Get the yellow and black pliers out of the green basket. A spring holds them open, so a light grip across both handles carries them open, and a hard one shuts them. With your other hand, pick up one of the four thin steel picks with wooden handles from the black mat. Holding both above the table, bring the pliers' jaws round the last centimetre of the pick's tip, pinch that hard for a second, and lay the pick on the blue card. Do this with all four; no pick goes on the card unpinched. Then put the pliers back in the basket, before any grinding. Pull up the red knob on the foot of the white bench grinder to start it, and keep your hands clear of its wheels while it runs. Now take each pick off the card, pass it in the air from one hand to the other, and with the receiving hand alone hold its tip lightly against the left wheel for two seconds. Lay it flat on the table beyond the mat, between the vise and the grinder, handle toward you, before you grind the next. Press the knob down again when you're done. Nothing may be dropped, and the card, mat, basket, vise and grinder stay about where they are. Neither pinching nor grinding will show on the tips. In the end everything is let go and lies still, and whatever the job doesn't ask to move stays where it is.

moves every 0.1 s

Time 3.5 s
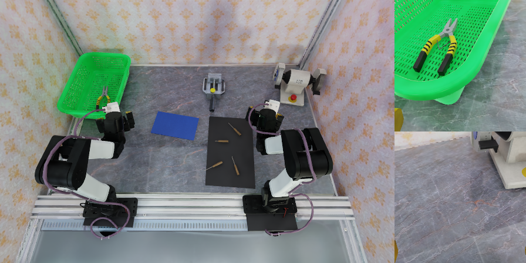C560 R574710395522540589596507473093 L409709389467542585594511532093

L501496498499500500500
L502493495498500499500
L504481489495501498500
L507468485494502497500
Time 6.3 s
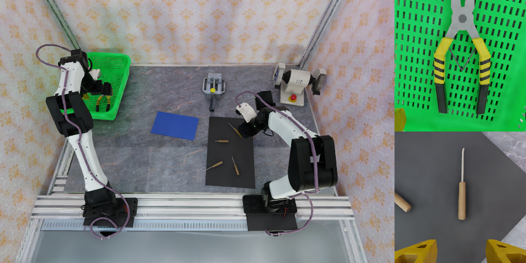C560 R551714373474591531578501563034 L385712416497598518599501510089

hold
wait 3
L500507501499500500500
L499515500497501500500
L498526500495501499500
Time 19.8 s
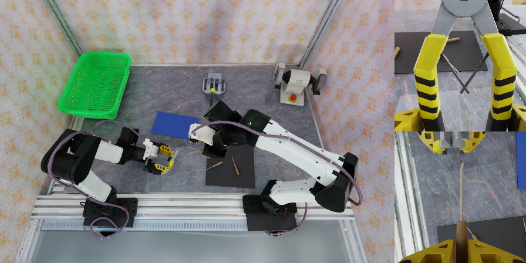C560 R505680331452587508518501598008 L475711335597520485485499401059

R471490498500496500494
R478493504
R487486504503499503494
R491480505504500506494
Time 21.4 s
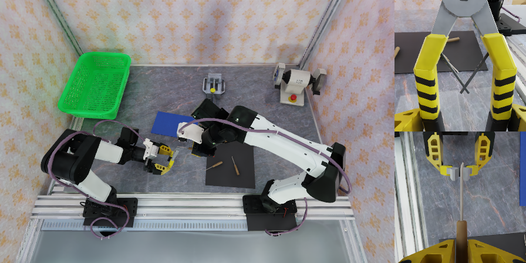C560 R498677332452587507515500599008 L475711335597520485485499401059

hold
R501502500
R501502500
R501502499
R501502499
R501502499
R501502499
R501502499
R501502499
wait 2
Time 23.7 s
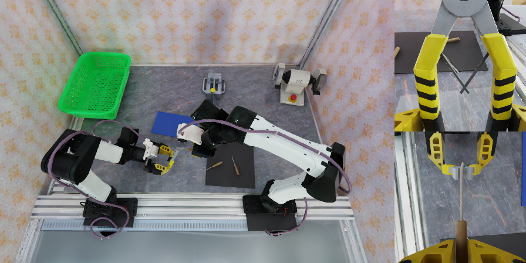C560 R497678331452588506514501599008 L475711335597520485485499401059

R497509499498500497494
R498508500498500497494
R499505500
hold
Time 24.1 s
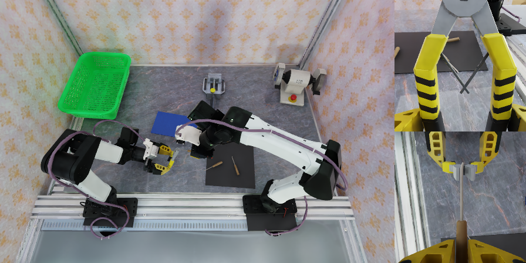C560 R497681331455589505514502599008 L475711335597520485485499401059

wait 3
R501502500
R501504500499500498494
R502508501498500497494
R502511501498501496494
R503512501498501496494
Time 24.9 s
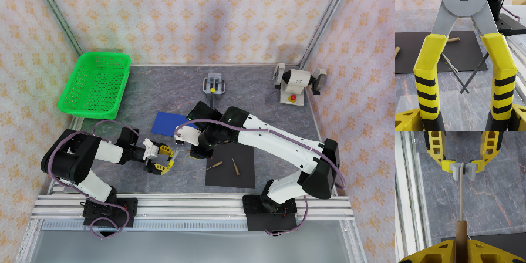C560 R496682331456590504514503599008 L475711335597520485485499401059

R504512501498501496494
R504510500498501497494
R504508500498501497494
R503506501
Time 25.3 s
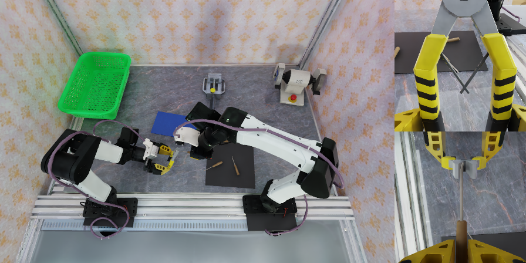C560 R497684331458590503514503599008 L475711335597520485485499401059

R503505501
R503505501
R503504501
R503503500
R503503500
R503503499
R502503499
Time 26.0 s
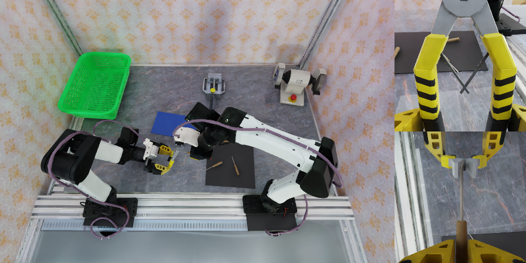C560 R497684331458591503514504599008 L475711335597520485485499401059

R502502499
R502501499
R502501499
R502501499
R502501499
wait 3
R502501500
R502502501
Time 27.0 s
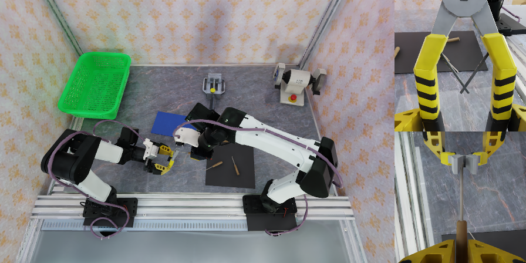C560 R497685331460591502514504599008 L475711335597520485485499401059

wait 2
R498497502
R497496502
R497496501
R497496501
R497497501
R497497501
R497497501
R497497501
R497497501
R497497501
R497497501
R498497501
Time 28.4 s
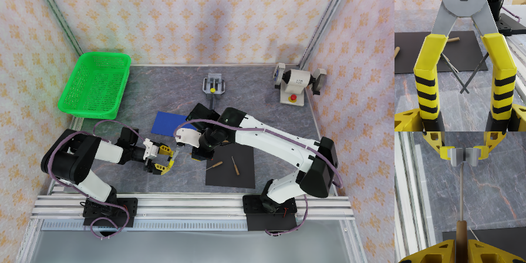C560 R498686331460592501515505599008 L475711335597520485485499401059

R498497501
R498497501
R499498501
R499498500
R499498500
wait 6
R499497500
R499496501501501501494
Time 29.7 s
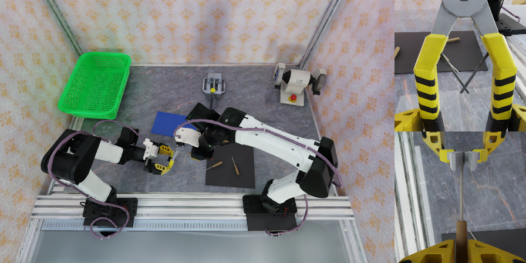C560 R498686331459591502515504599008 L475711335597520485485499401059

R499496501
R500497500
R500498500
R500498500
R500498500
R501498501
R501498501
R501498501
hold
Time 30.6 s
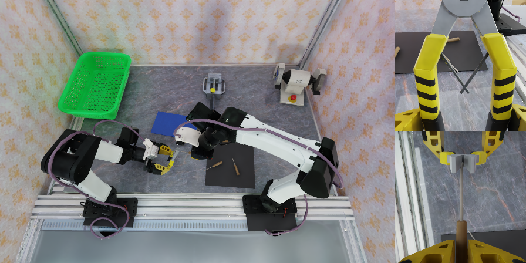C560 R497685331459591502515504599008 L475711335597520485485499401059

hold
hold
hold
L500500500500500500460
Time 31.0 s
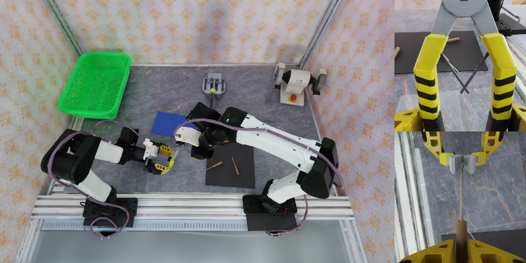C560 R497685331458591503515504599008 L475711335597520485485499401054

L500500500500500500460
L500500500500500500460
L500500500500500500460
L500500500500500500460
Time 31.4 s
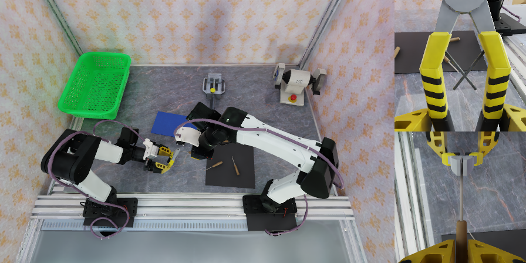C560 R497685331458591503515504599008 L475711335597520485485499401048

hold
hold
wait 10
L500500500500500500514
L500500500500500500513
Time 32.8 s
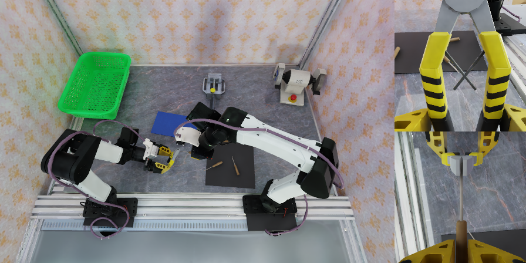C560 R498685332459591503515504599008 L475711335597520485485499401054

L500500500500500500512
hold
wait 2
R504498497500499501494
R508495495501500502494
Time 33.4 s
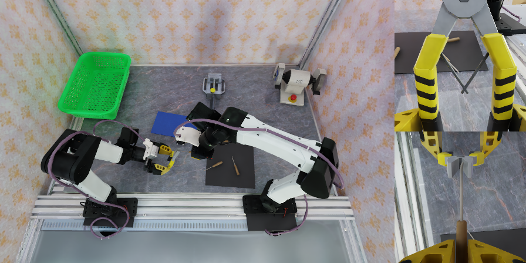C560 R498684332458591504516503599007 L475711335597520485485499401060

R512492493502500504494
R517492490502500504494
R522497499501498502494
R524501510500497499494
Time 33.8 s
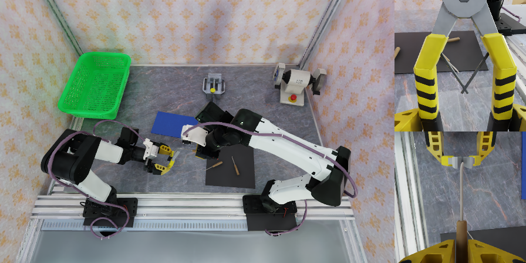C560 R502679332452587509517499599007 L475711335597520485485499401060

R519511534497493494494
R513519548495487491494
R491529555494484492494
R474538553495482495494
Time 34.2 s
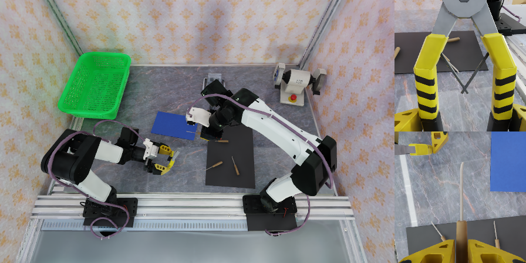C560 R505683351459591507515500599007 L475711335597520485485499401060

R463542546496482498494
R455539549498484501494
R452537555500487503494
R453538558500489504494
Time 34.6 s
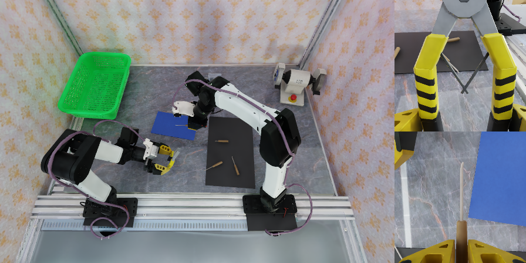C560 R492695368461592500503501600008 L475711335597520485485499401060

R454540557499489503494
R456542556498489502494
R459543550497490501494
R466545542495490500494
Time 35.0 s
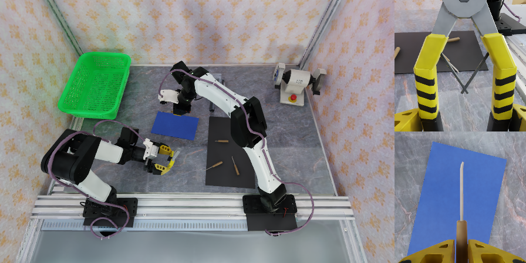C560 R475704391457590504497494600008 L475711335597520485485499401060

R477553526493491498493
R485560515491492497493
R497565499489494495493
R501564491489495496493
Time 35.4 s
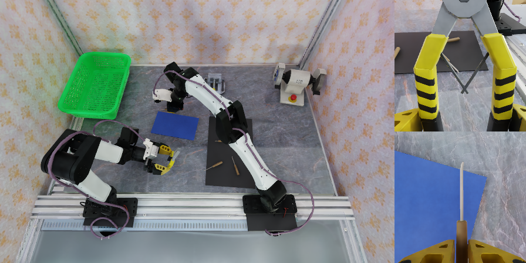C560 R468717400458591502492494600008 L475711335597520485485499401060

R505554486490496496493
R503545490493497499493
R500532493495497500493
R500524494495497501493
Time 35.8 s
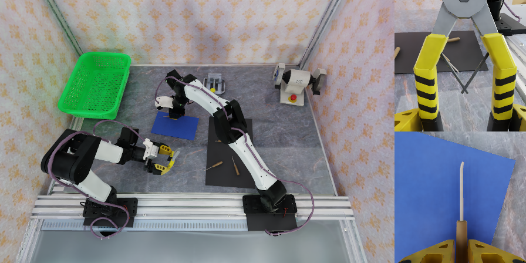C560 R469726398461592498492498600008 L475711335597520485485499401060

R499516495496497501493
R500516494496497501493
R500517493495497501493
R501517493495497501493
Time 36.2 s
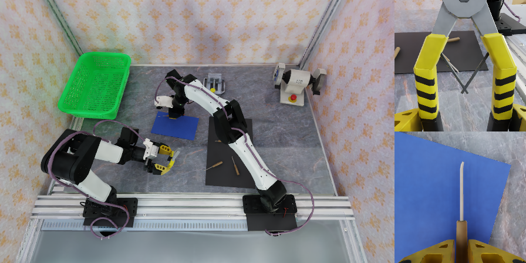C560 R468726398459591499491497600008 L475711335597520485485499401060

R502517492495497500493
R503516493495498499493
R503513496497499499493
R503509498
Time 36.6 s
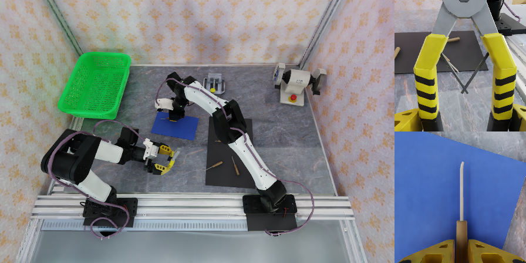C560 R469729397459591495489501599008 L475711335597520485485499401060

R502504499
hold
R501501500500500499515
R501501500500500499515
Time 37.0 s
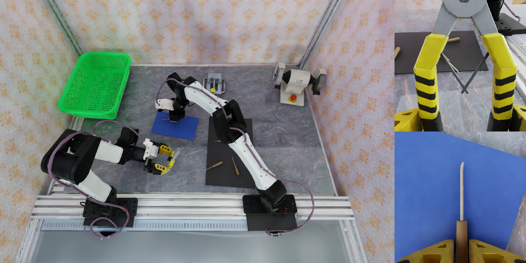C560 R469730396459591494489502599015 L475711335597520485485499401060

R501501500500500499513
hold
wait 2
R503493501
R505485501
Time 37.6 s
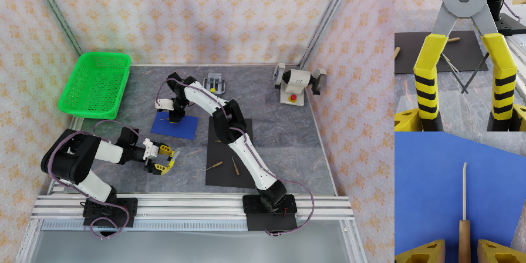C560 R469730396458591494488502599022 L475711335597520485485499401060

R517467501500504499500
R530450500500508499500
R551443497500516499505
R565433495502524500505
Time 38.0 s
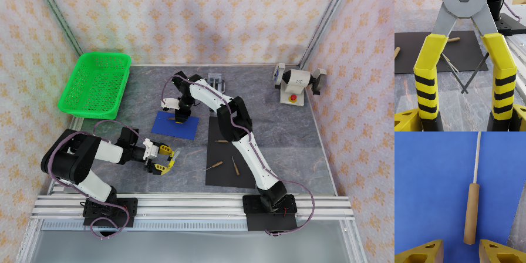C560 R480727394463592491496508600025 L475711335597520485485499401060

R572428495506531502506
R569429501510535505500
R563445489511537505500
R559460475510539504500
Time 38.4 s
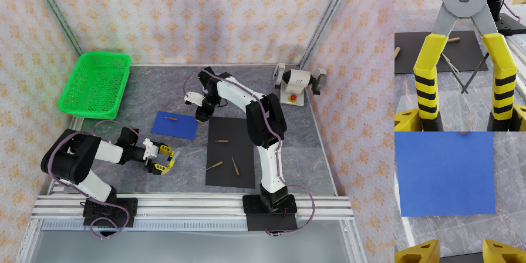C560 R505713387464593504529507596030 L475711335597520485485499401060

R549478458509539503500
R540486452510539503500
R535491450511539503500
R531493449511539504500
